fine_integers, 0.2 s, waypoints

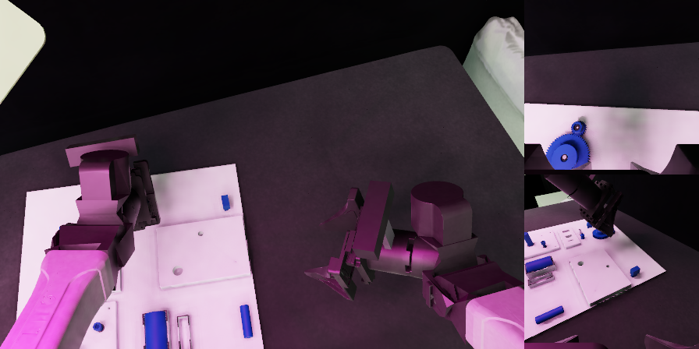R 335 -159 108, 56 72 -42, 79 -61 0, 73. L 513 97 59, 70 -9 -71, -12 -99 1, 43. Camera 158 -2 769, 44 -15 -89, -32 -95 1
33497,-15871,10794,-20681,-10206,-13321,7336,51275,9744,5941,28518,-1618,11780,4294

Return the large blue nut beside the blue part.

33426,-15806,10779,-20720,-10148,-13338,7400,52051,13333,8126,28052,-1347,11987,4198
